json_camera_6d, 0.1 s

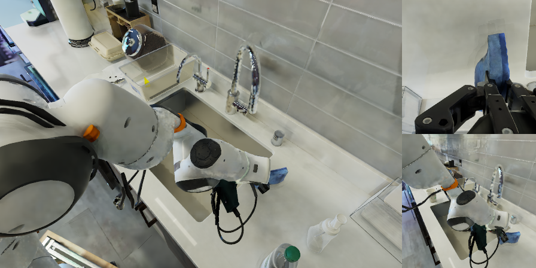R 204 143 765, 57 30 76, -41 -70 58, 13. Camera 762, 0 -63 -77
{"arm": {"position": [0.204, 0.143, 0.765], "rotation": [-0.710, 0.646, 0.279, -0.408, -0.701, 0.585], "gripper": 0.013}}

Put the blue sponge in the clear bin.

{"arm": {"position": [0.172, 0.118, 0.765], "rotation": [-0.713, 0.652, 0.258, -0.433, -0.698, 0.570], "gripper": 0.000}}
